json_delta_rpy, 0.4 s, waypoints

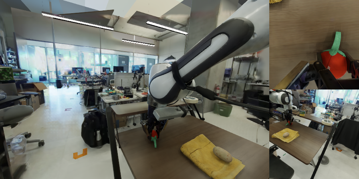R 727 209 27, 3 0 -100, 0 100 0, 42. Camera 361 478 340, 90 -39 -18, -40 -92 3

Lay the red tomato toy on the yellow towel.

{"arm": {"position": {"x": -9.6, "y": -9.8, "z": 60.5}, "rotation": {"roll": -0.1, "pitch": -0.2, "yaw": 0.2}, "grip": 0.02}}
